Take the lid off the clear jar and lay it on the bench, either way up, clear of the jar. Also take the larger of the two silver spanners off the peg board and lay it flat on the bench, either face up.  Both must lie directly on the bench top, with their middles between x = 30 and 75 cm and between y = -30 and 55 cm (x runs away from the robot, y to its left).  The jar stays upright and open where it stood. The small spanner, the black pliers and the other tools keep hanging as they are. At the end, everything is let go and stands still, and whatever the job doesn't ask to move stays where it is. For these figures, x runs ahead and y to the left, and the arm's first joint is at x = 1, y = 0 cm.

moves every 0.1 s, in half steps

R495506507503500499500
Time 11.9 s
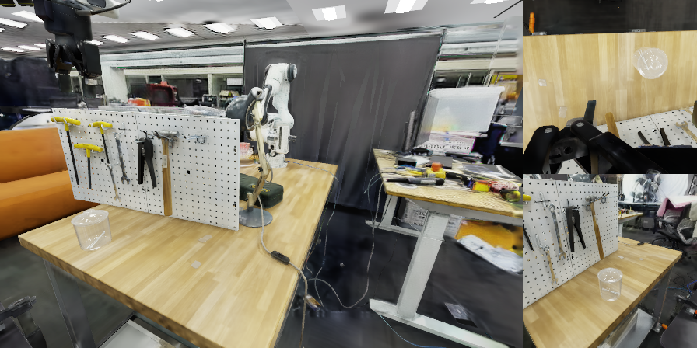C518 R394503379488599500410490542088e371436262

R491514514505498498500
R478532537513498494494
R465550556519496490494
R448574579526494486487
R434590595531494484492
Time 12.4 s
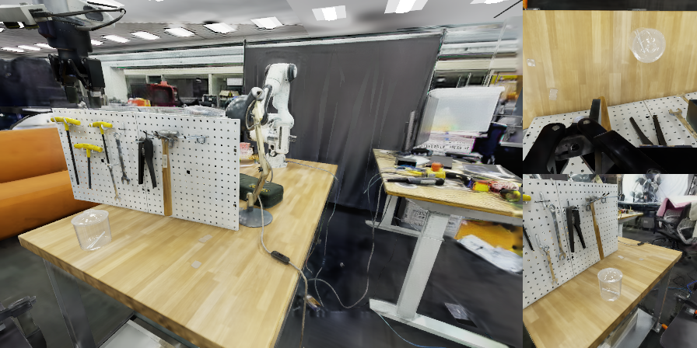C518 R391508386493599509408490539080e371436262

R427604608536492481486
R425610615539492480492
R426612618540492478486
R430612619538492476492
R430610619538492476486
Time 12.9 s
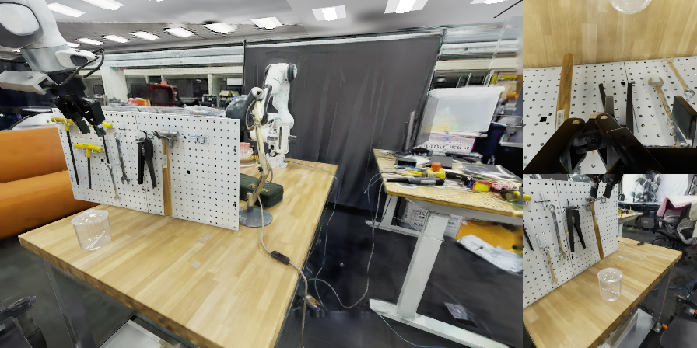C518 R375530410507593536405495530057e371435273

R438602614535492479492
R454576586526494488494
R465562575521496495496
R480534555516498497500
R479526558517498495500
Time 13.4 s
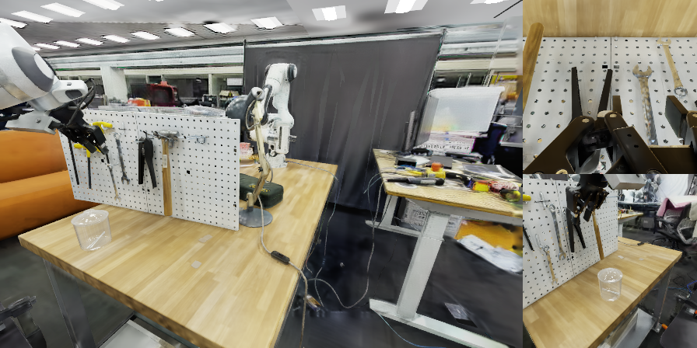C518 R367545423514585551403500526045e375436291

R482516551514498497500
R481514548511500498500
R484512545511500500500
R489506536508500501500
R494500528
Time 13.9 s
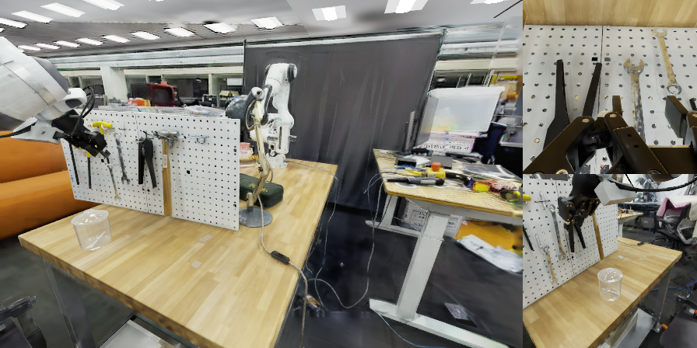C518 R363549428514582556403500524045e380438299

R499496521
R503492516
R504490512
R504490512
R503494510
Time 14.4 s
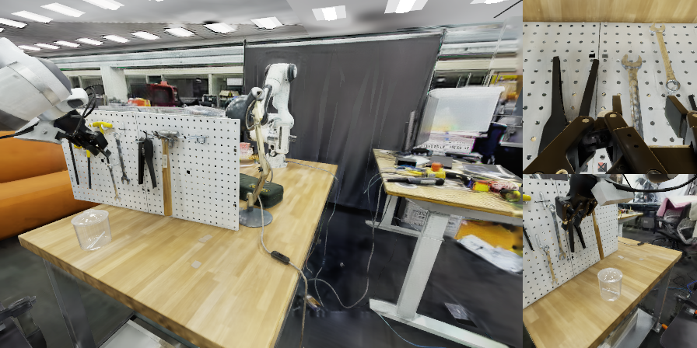C518 R363548430514581557403499525045e380438300

R502496505
hold
hold
hold
hold
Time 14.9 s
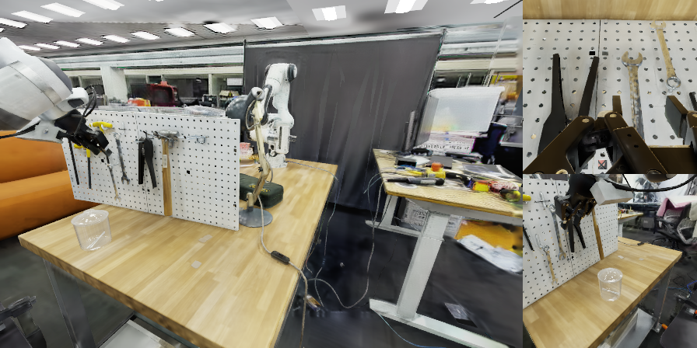C518 R363548431514581557403499525045e381438301

hold
hold
hold
R502506507
R502514513
R504532531
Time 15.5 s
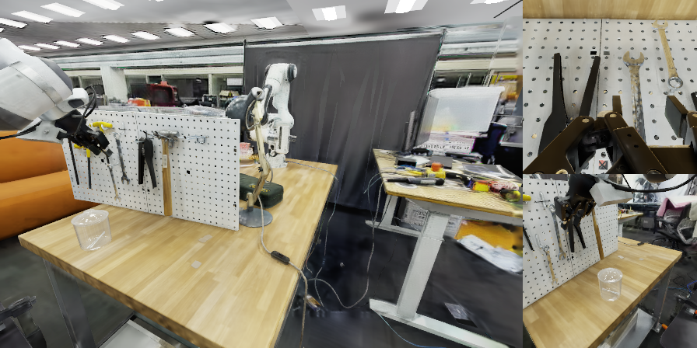C518 R364548431515581557403500525045e382439302

R505550546
R507564564
R507572577
R503566575497496503500
R498558570
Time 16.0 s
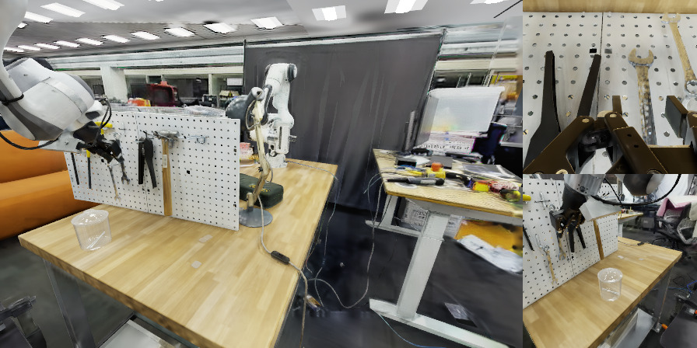C518 R367557441515581557403501525045e389445314

R495544556
R493530542
R492518527
R493510514
R494506506
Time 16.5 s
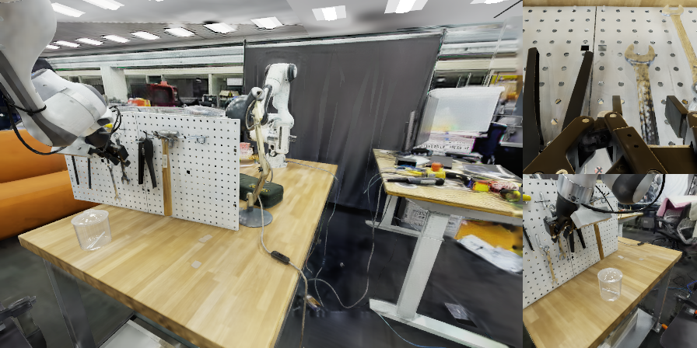C518 R367561447514581557403499525045e393450321

R493504502
R494506500
R494504500
R498504499
hold
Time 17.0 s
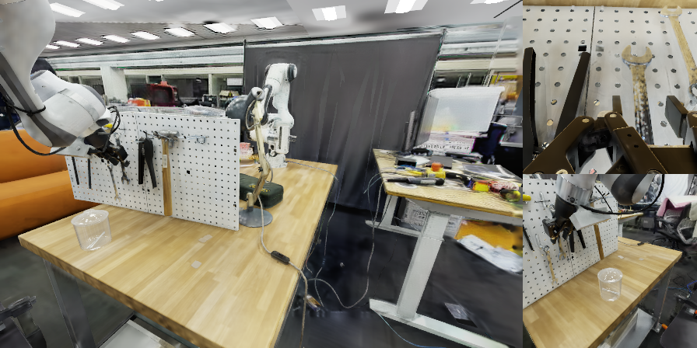C518 R366562447514581557403500524045e392450322

R503500499500500500460
R503500499500500500460
R500498500500500500460
R498498499500500500467
R498498499500500500477
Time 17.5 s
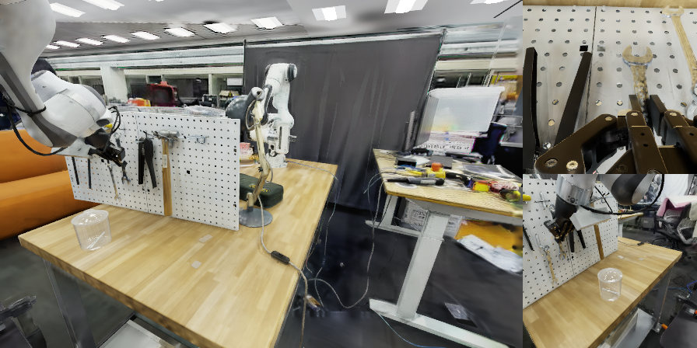C518 R367562448514581557403500524014e392450322

R498498499500500500485
R498498499500500500486
R498498499500500500486
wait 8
R499494496
R498488493
R497486484
R496482475
R498482465
R497482456
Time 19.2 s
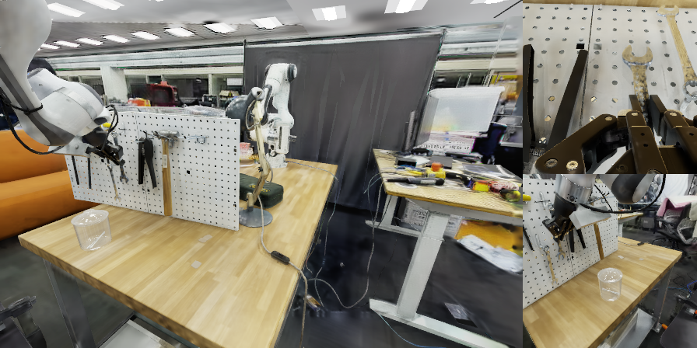C518 R365561447514581557403501523014e391449321

R493480436
R491478418
R483478394494496498490
R475478374490490492490
R478484395480478480490
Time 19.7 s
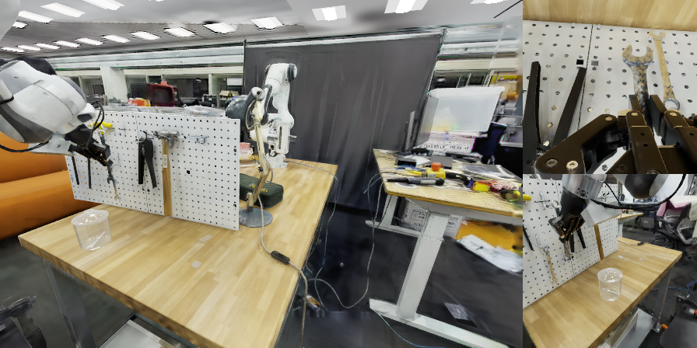C518 R361559437514582555402503520014e387444313

R485488422473468469490
R494494451467460463490
R494500468463456461490
R493504478461454461490
R491502488461454461490
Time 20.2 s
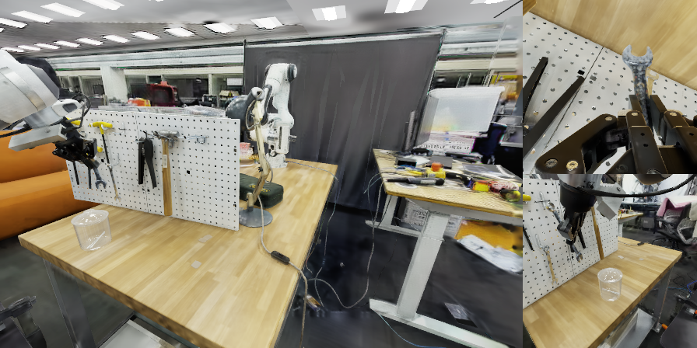C518 R356558426521588542404527492014e382441307

R487504495460454462490
R481508500460454464490
R476512502457454466490
R475514504457454466490
R473514505457454466490
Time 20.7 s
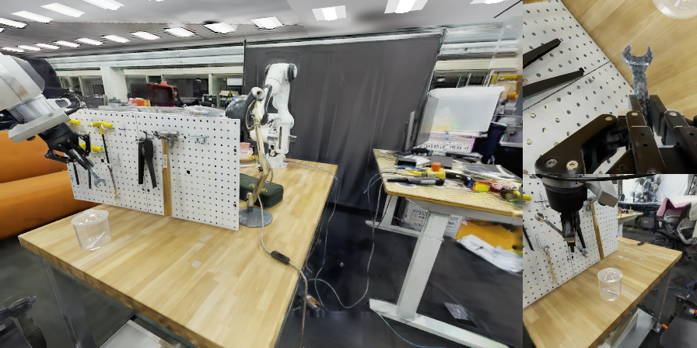C518 R354558424536589528425546453014e381444313

R475514506457454466490
R476512508458454464490
R477512511460454462490
R478512515460452462490
R478514515460452462490
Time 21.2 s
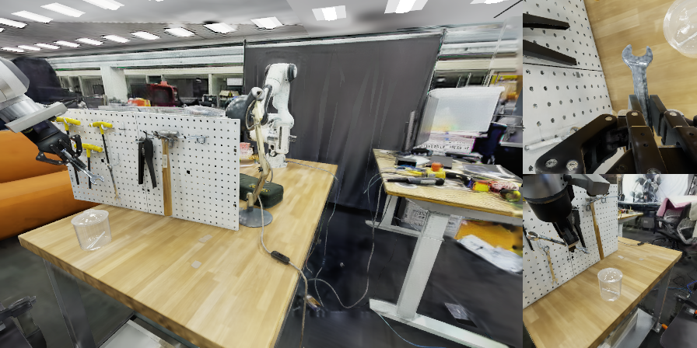C518 R349559422550585519452545424014e379449321

R479520516460452462490
R479528516460454462490
R481556517461454461490
R481580517461454461490
R481622517461454461490
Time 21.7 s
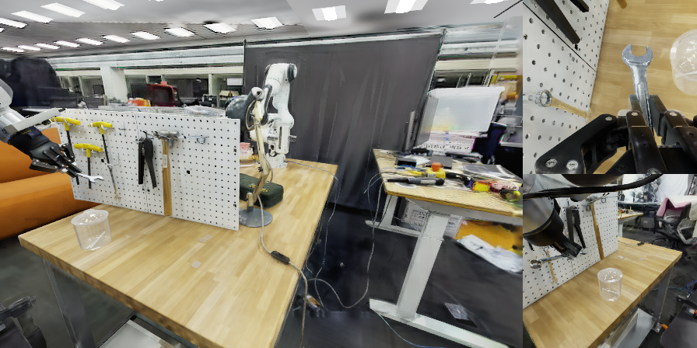C518 R345565421566573517494529404014e372459332

R480652514460456462490
R482674515462458463490
R484684515466460464490
R487670519472468471490
R489654517478476477490
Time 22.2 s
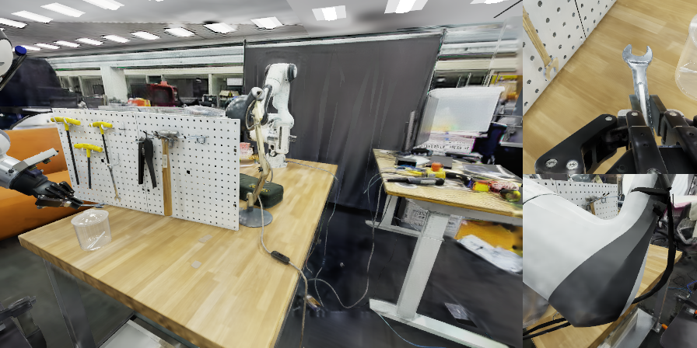C518 R341595420576562522524505403014e362477345

R495622520486488485490
R499596521493494491490
R501568522
R501550520
R500538517
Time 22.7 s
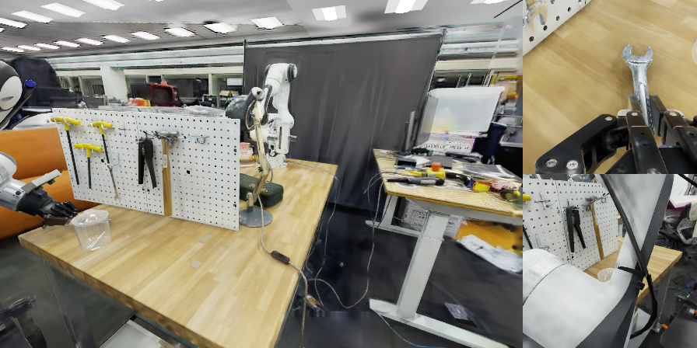C518 R341610421578559522528499404014e358490349

R501532515
R500524513
R500518511
R500516511500498500528
R503514510502498501528
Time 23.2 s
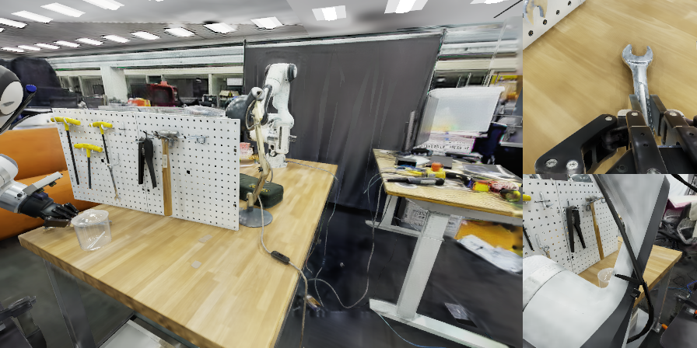C518 R340612421578559522527499404019e357492350

R503512510502498501527
R504514508500500500518
R502514507500500500509
R501514504
R499512504
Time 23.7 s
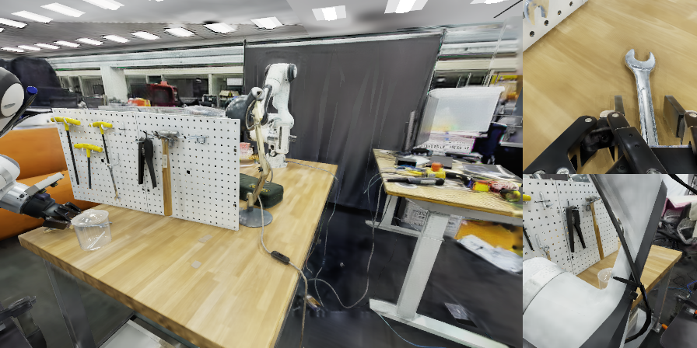C518 R341613422578558522527500404042e357493350

R497506501
R497502501
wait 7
R500490500
R499480497
R501450485501502504500
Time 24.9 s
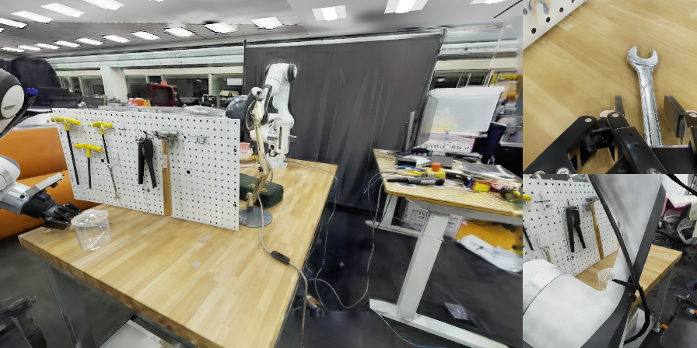C518 R340614423578559522528500404042e357492350

R501420473500502506500
R504398425499508515500
R508386377498514525500
R518382337499518532500
R529384313501520534500
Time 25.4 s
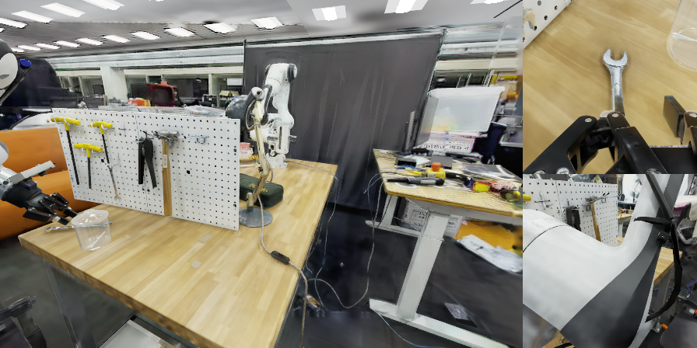C518 R336603414572567518524501403042e362480346

R541384298502522535500
R549386292502524535500
R569386314504528542506
R588386338504532548506
R618396402505536551505
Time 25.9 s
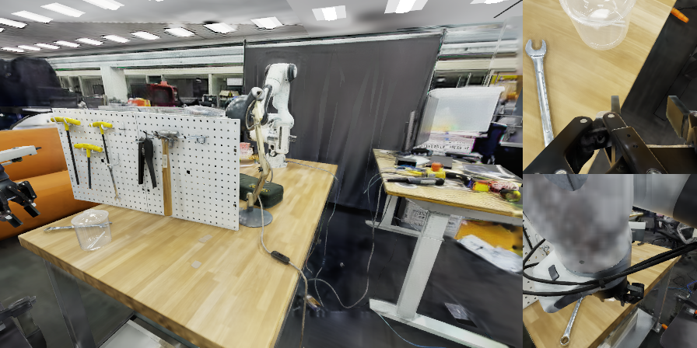C518 R335587384547588505507502400048e376451324

R643408458508536550500
R655426524509536546500
R650446562510534544500
R625468572505530538500
R595488568500524536500
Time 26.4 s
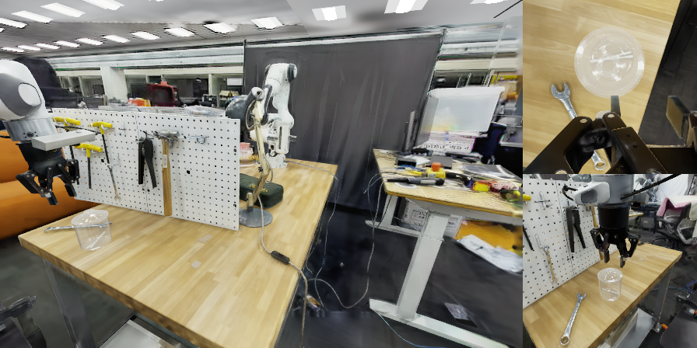C518 R360572392511599502483504402048e377438298

R558500546496518528500
R526504533494512521500
R504508512493506514500
R492506499495504509500
R491506490494502504500
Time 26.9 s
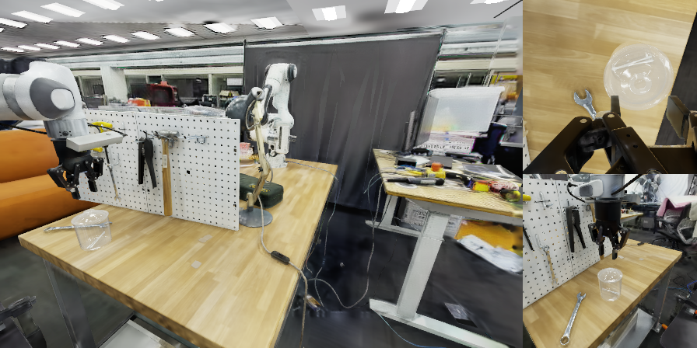C518 R367572400501600502477503403048e382439303

R493504485495502502500
R493502485495502502500
R493502483495502502500
R495502483
R499502485
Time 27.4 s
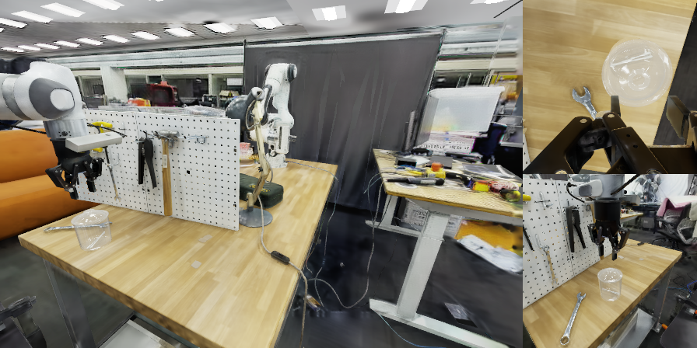C518 R366572399500600502476502403048e382439303

R503502486
R504502489
R505500493
R504500495
hold
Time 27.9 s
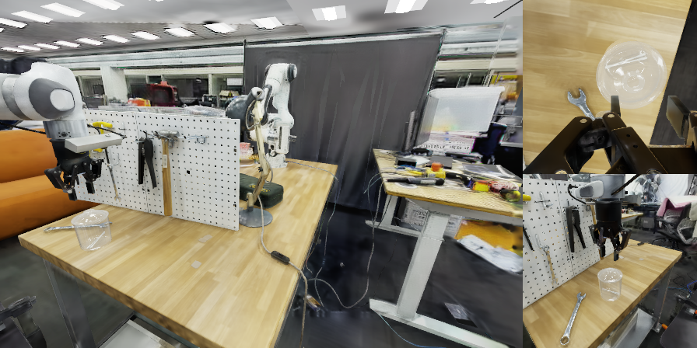C518 R366573398500600500476500403048e383439303

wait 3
R502506501
R504516501
R508540503
R511562506
R511572510
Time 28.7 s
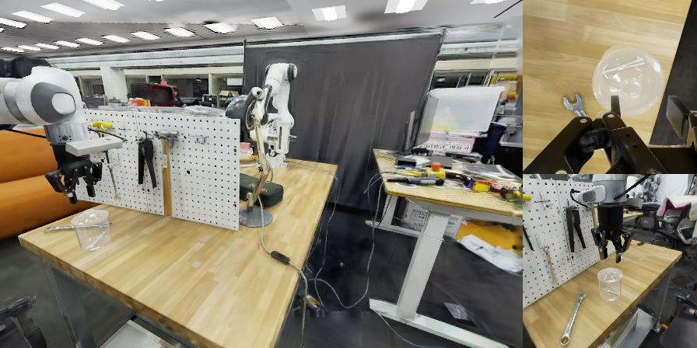C518 R368576396501600499477499403048e384440304

R504574512
R495564513
R490552516
R490542516
R492534516
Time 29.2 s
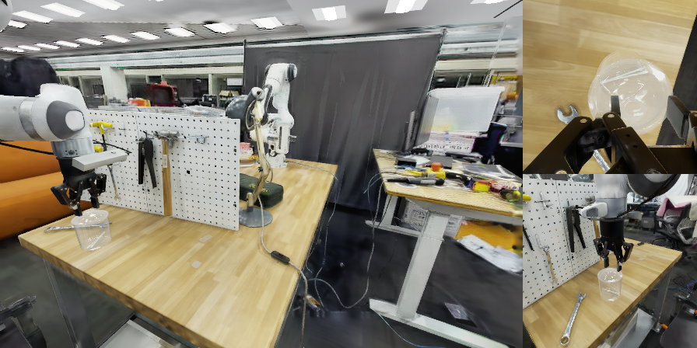C518 R368585396499600498476498403048e389443310

R491526518
R493520519
R493516519
R493514519
R493512519
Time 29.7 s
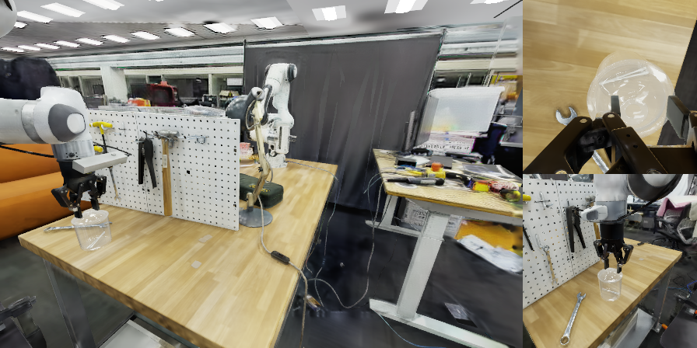C518 R368586396500600499476499403048e390443312

R494512517
R495512515503500499460
R496510511502500501460
R497506508500500500460
R501502504500500500465
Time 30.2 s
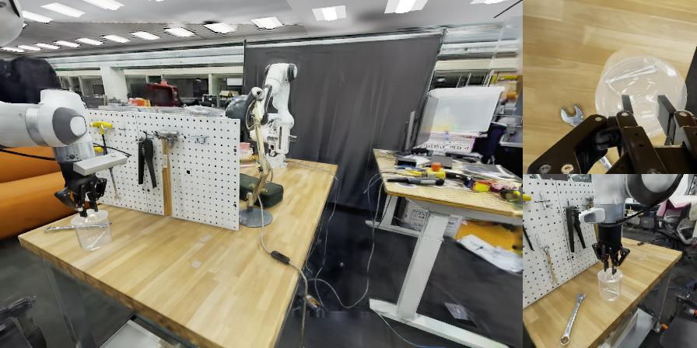C518 R367588398500600500476500403028e390445313

R500500500500500500472
R501500498500500500472
R501500498500500500472
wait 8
R501492498
R501486498
R501474498
R501462498
R510440495
R520420490
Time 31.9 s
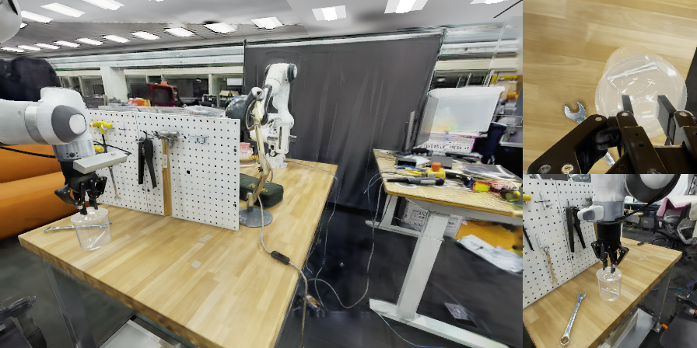C518 R367585399499600501475501403028e390444312

R569430474
R610448459
R649472441
R667490430
R663510431
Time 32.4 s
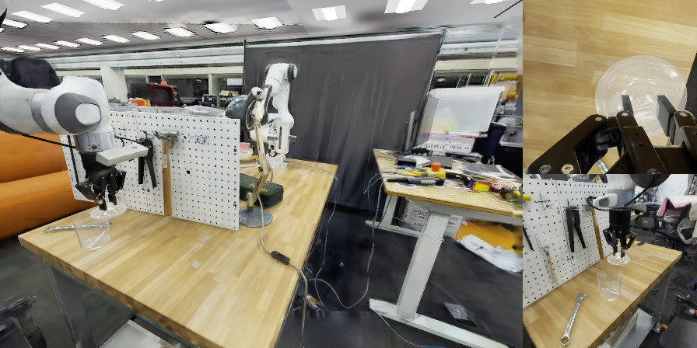C518 R389580394500600500475500403028e389440304

R652524438
R609550452
R574574465
R537592479
R514604490
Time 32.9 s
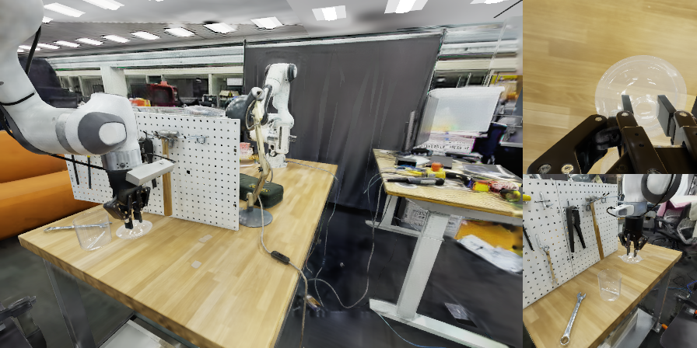C518 R409591386501600500476501403028e397442306

R503606497
R499604504
R499586508
R501566515
R502544518
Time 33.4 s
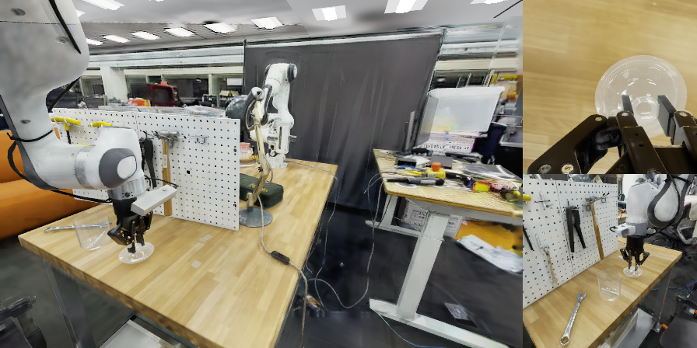C518 R409608384499600500476500403028e406451317

R502528518
R503512516
R503502514
R502502511
R503502510
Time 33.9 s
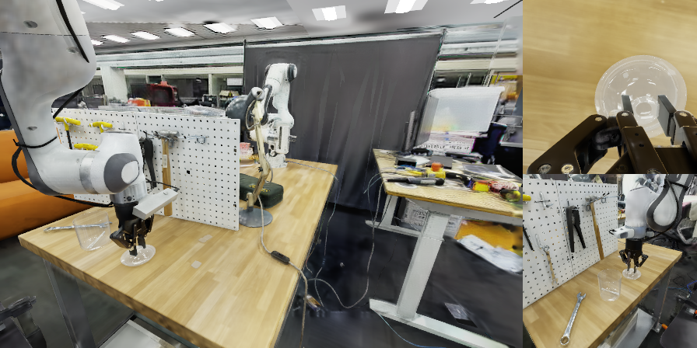C518 R409610385500600500476500403028e407453319

R501502509
R502502507
hold
hold
hold
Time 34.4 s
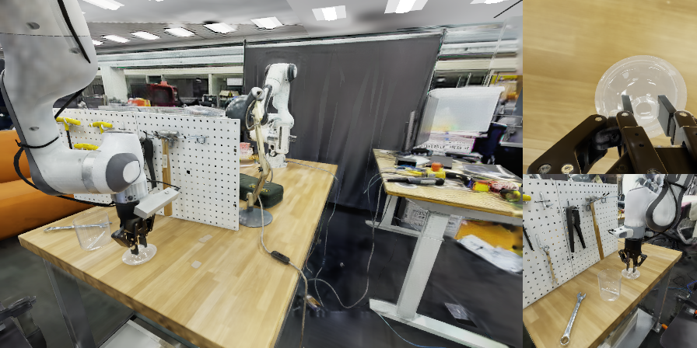C518 R410610386500600500476500403028e407453320

hold
R498498499500500500520
R498492499500500500520
R498492499500500500520
R499492497498500499513
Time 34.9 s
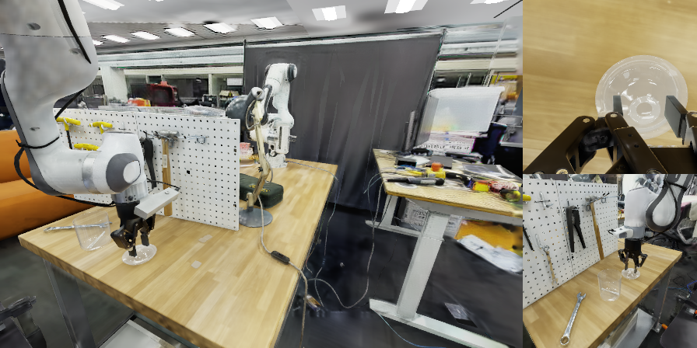C518 R410611386500600500476500403044e407453320

R499484497
R499476497
R499452496
R498430493
R500396487
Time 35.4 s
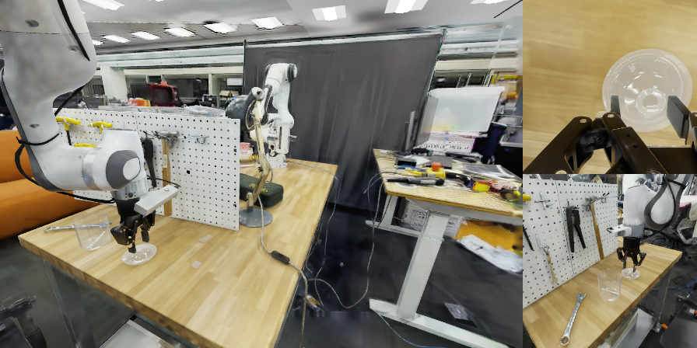C518 R409609388500600501476501403048e407453319

R506370483
R507366475
R506374466
R503402456495498496500
R500428453494498498500
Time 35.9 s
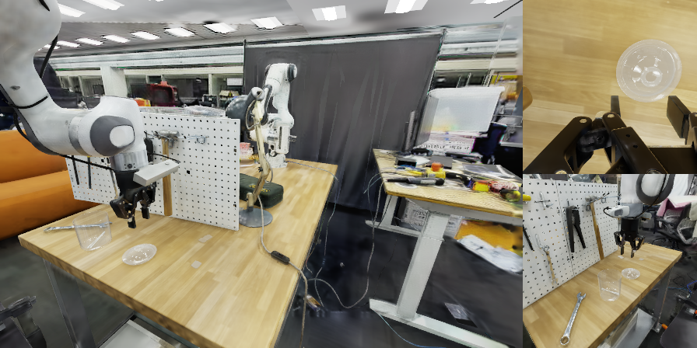C518 R409589391500600502475502403048e399443308

R500456453494498498500
R500474458494498500500
R500484460
R498486463
R498486465
